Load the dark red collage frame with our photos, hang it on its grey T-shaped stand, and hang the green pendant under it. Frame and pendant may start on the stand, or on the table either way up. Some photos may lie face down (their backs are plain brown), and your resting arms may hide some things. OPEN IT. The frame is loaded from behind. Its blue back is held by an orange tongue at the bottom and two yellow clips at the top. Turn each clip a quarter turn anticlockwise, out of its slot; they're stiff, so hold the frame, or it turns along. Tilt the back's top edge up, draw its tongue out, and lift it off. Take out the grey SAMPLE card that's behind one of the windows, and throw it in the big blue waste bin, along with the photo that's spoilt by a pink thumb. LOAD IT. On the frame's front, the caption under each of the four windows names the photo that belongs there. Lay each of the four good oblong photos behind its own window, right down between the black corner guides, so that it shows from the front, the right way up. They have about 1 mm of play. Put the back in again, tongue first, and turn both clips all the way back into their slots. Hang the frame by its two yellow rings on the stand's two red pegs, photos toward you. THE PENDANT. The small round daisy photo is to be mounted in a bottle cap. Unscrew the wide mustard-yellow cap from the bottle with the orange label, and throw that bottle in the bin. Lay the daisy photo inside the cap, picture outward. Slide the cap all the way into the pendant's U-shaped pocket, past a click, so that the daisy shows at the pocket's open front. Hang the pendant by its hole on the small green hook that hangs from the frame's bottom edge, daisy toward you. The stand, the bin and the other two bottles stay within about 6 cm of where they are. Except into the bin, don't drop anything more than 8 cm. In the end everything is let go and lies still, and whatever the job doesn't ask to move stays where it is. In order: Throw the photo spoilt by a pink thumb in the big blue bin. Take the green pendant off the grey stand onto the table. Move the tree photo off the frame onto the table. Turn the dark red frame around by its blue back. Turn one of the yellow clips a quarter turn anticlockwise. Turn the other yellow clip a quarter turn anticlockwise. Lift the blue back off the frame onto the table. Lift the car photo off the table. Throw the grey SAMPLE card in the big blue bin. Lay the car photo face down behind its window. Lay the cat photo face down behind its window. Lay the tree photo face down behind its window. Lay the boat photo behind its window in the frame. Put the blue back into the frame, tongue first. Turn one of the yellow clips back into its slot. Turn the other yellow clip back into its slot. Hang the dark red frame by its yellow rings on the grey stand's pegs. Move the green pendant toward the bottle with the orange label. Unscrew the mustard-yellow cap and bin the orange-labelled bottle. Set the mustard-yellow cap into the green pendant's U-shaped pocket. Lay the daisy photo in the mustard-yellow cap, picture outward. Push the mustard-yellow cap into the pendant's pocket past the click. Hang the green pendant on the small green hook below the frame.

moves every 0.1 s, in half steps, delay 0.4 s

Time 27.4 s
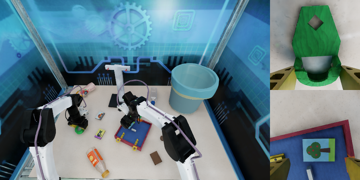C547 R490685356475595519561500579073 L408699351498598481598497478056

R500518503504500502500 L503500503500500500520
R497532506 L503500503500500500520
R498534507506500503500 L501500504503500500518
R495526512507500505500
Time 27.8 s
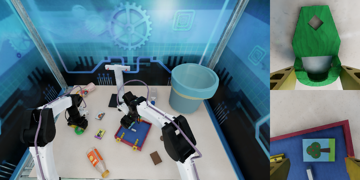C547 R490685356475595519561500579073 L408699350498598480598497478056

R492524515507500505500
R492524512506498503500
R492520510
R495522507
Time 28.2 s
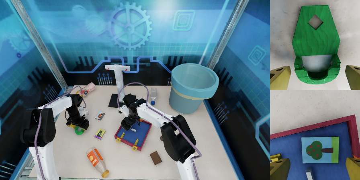C547 R491689355476595518561500579073 L408699350498598480598497478074

R495520507
R497522506503498500500 L501498504
R497524506 L501498504
R497520506 L500498506
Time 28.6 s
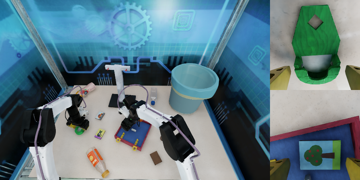C547 R490693356475595519561500579073 L408699350498598480598497478074

R498514504 L500498506
R497508506 L500498506
R497506506 L500498506
R497506506 L500496506
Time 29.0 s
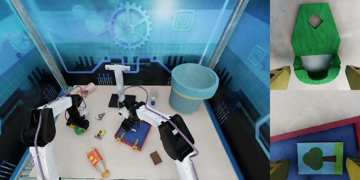C547 R490695356475595519561500579073 L408700349498598480598497478074

R498506504 L501496504
R498506504 L500496503
R500504503 L500496503
L500496503
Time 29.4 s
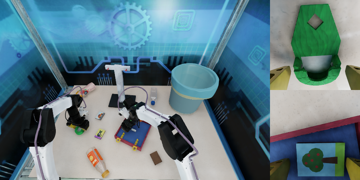C547 R490696356475595519561500579073 L408700350498598480598497478074

L500496503
L500496503
L500496503
hold
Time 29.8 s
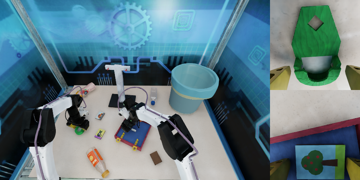C547 R490696356475595520560500580073 L408700350498598481598497478074

hold
R501500499499500499460 L500490503
R500500500499500499460 L500482506506500500500
R500500500499500499460 L500476508506500500500
R500500500497500500460 L500470508508500500500
R500500500497500500460 L500464508508500500500
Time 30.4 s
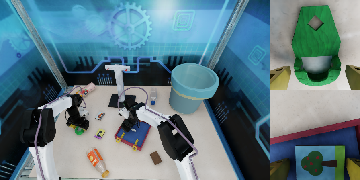C547 R490696356474595520560499580067 L408700350498598481598497478074

L501462507506500500500
L500464506
L500466503
L499466496
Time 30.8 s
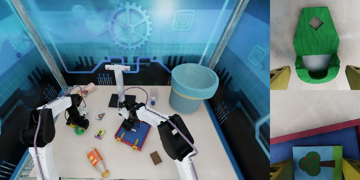C547 R490696356474595520560499580061 L408698350498598482598498478074

L499464490
L499466490
L500470492
L500474492
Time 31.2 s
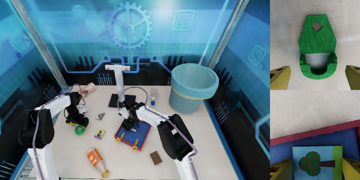C547 R490696357474595520560500580061 L408695353498599486598498478074

L500478492
L500480492
L500480494
L500480494
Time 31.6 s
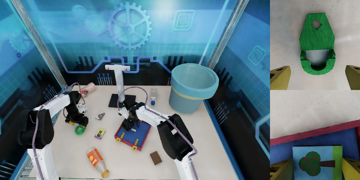C547 R490696357474595520560500580061 L408693352498599486598498478074

L500482494
L500488494
L500496494
hold
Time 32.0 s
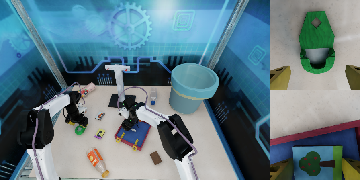C547 R490696357474595520560500580061 L408693352498599485598498478074

hold
hold
hold
R500492500501500501490 L528496499500488500493
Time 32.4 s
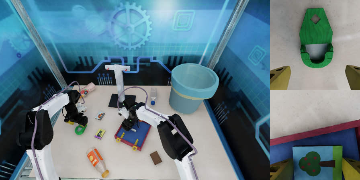C547 R490696357474595520560500580061 L408690351498599485598498478074

R499486501504500502490 L560492497500476500493
R499482501 L568488495500470500500
R499472501 L585484496499464499493
R500460503506502503490 L589480495499456499493
R498456504507502505490 L575480497499458499500
R501436507507502505490 L581484494497454497492
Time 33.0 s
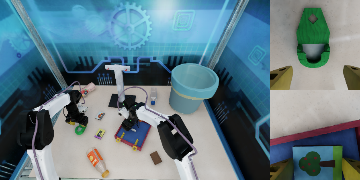C547 R490696357474595520560500580061 L413690351498599484599499484068

R504412507508504506490 L585486490496452496492
R502408509508504506490 L574490492496456496500
R528408504510512508490 L573492491494458497493
R558408502511522509490 L568494492494458497493
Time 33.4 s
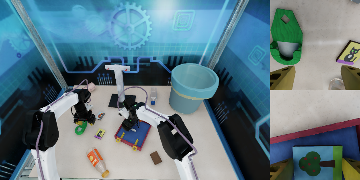C547 R490696356475595518560500580061 L425687351500599484600500500058

R582406499511530509490 L571496492493458495500
R569422502510528508490 L556504493493468495500
R569438499508530506490 L556506493492468497493
R574450495508530503490 L558508493492464497493
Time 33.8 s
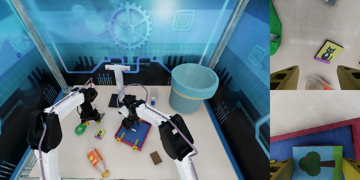C547 R492690356476595518561500579061 L436684351504599485598498518048

R591454488507536502490 L570508494492462497500
R572448499511530503490 L557514492490470498500
R573450507514532504490 L558518493487468498492
R576462507514534504490 L561522493487464498492
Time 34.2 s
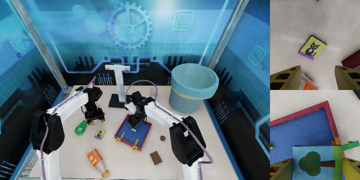C547 R502684356477595521569501572061 L443682350508599486595497530044

R590474505513538502490 L571526492486462499500
R595482519514540504490 L580532490484460501500
R589486533517540507490 L584534492484460501500
R583492538518540508490 L581536491484458501500
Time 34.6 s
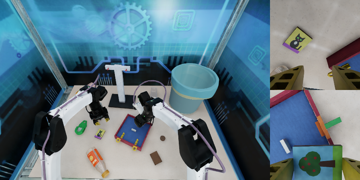C547 R513683354481596523578501562061 L452679350511599488590495543036

R556484533519530507490 L556536493484466501500
R554488530519528507490 L556538493487466501500
R558494531519530507490 L561540496487464501500
R572506532518534505490 L577542498487462501500
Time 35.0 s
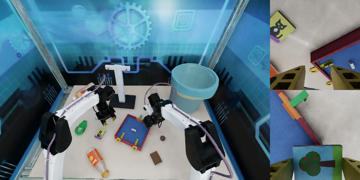C547 R530688354487597522589501545061 L465679349515598489581494558034

R557496530517528504490 L567540499489472499500
R554504530517528501490 L571544498489468499500
R554516527516528499490 L578548500490462501500
R557528521513528499490 L581548503492462500500
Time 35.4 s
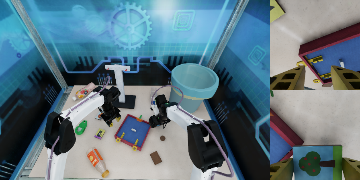C547 R537691356489597524593501536061 L471679348516598488573496569034

R550526520510524499490 L585552501492464500500
R529520520511516501490 L575552505493466498500
R513512518511510501490 L566550510494468497500
R508508515511508501490 L558548510496472498500
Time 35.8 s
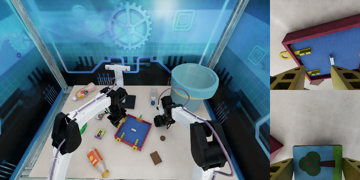C547 R545694357492596527597501525061 L481680347518598488563498578034

R509506513511508501490 L552546510497476497500
R509506510510508499490 L548546511497480497500
R509502510510508499490 L539544510497486497500
R509506510508508500490 L530544513497490497500
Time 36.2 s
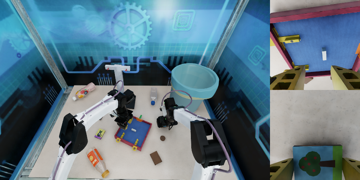C547 R549699358494596528598500519061 L491682346520597489550500587034

R509510510508508500490 L524544511499494499500
R508516509508508500490 L522542510
R510516508508508500490 L522542510
R509512510508508500490 L521542508
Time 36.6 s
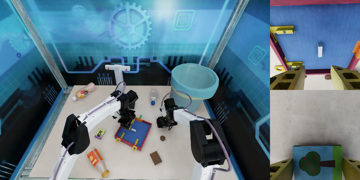C547 R549700359494596529598500519061 L494682346521597490544500590034

R508504512510508499490 L518536505
R508504509508508500490 L512522505
R510504508507508499490 L507506502
R510504505506508500490
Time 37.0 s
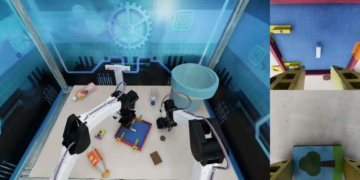C547 R549702358494596528598500519061 L495684346521597490543500590034

R510504505506508500490
R510504505506508500490
R508504503504506499490
R509504498
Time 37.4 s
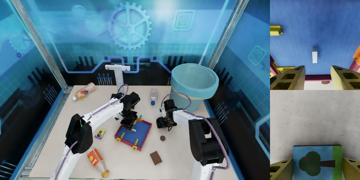C547 R549702359494595530598500519061 L497688347522597490542499591034

R507502496
R507502493
R506502492
R506502492
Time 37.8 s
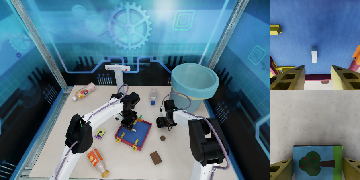C547 R549702361494594532599500517061 L497688347522597491542499591034

R506502492
R503502494499500499515 L503514494497502500500
R501500499500500500515 L508522490497504497500
R500500500500500500514 L508524490497504497500
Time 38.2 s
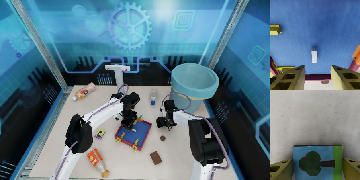C547 R550702361495594533599500517061 L497688347522597491542499591034

L507528493
L508522500500504497500
L507522502
L506524500500504500500
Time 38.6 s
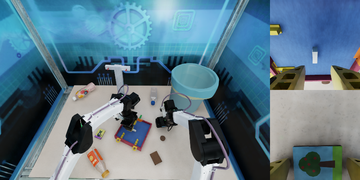C547 R550702361495594534599500516074 L497689347522597489542500591034

L501530499
L501532499497504503500
L500528497
L501522499
